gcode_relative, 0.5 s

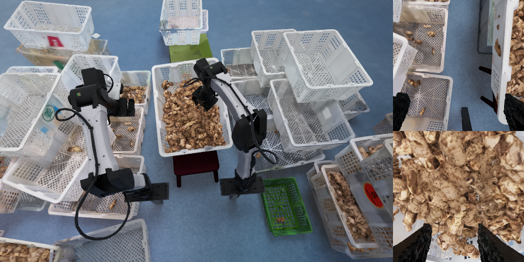R 338 -55 510, 10 21 -97, -67 -71 -22, 48. L 271 274 607, 44 0 -90, -1 -100 -1, 94. Camera -170 -18 1214, 47 -1 -88, -6 -100 -2

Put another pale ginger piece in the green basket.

T1 G91 G1 X33.9 Y55.0 Z-37.8 A0.2 B-2.5 C1.6 S48.7
